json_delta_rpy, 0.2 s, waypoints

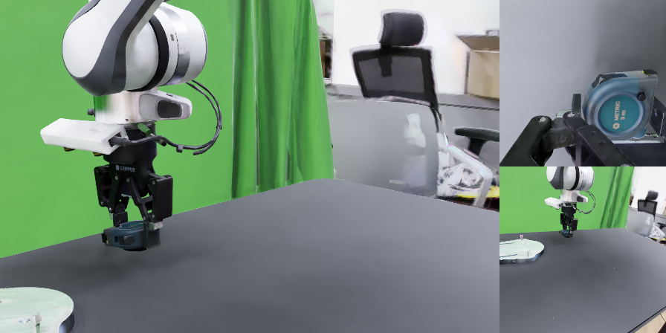R 712 59 48, -2 -2 -100, 99 14 -2, 61. Camera -76 522 345, 74 -64 -21, -65 -76 0

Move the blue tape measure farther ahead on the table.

{"arm": {"position": {"x": 36.4, "y": 0.4, "z": -17.7}, "rotation": {"roll": 1.4, "pitch": -1.0, "yaw": 0.0}, "grip": 0.25}}
